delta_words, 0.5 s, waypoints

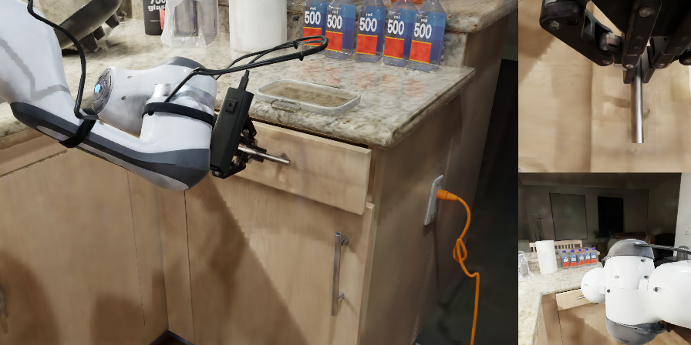R -3 412 934, 64 53 55, 31 -84 45, 12. Camera 328, 0 43 90, 100 0 0

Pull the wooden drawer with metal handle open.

R left 115 down 1 near 158 tipnear 13 cw 1 tipleft 10 close 12
